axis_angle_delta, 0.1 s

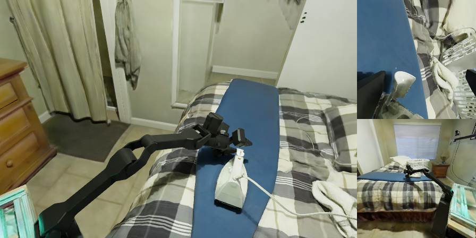R 702 -157 206, 79 -51 -34, 1 -55 84, 86. Camera 87 -447 779, 54 61 -58, 76 -65 3

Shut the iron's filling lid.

position: -0.4 -0.3 0.8; rotation: 0.62 0.07 -0.78 0.7
